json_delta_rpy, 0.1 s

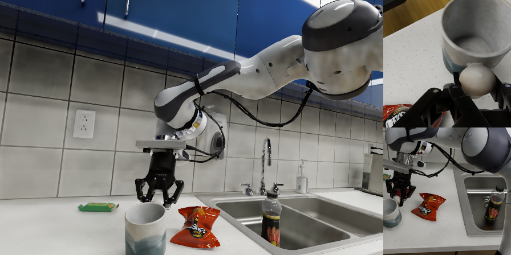R 519 303 88, -50 19 -85, 45 89 -6, 38. Camera 31 434 291, 92 -40 6, -40 -91 9

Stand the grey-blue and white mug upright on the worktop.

{"arm": {"position": {"x": 0.0, "y": -0.4, "z": -4.8}, "rotation": {"roll": 0.6, "pitch": 0.5, "yaw": 0.1}, "grip": 0.00}}
